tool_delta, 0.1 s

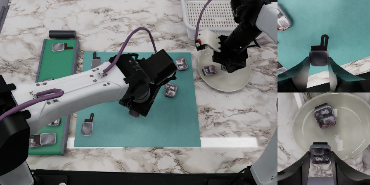R 298 624 371, -16 99 -1, 11 3 99, 38. L 2 634 226, 11 97 23, 89 1 -46, 34. Camera 704, 1 92 40, 100 -1 0

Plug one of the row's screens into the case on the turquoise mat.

R534479500504499483490 L509472481491510511489
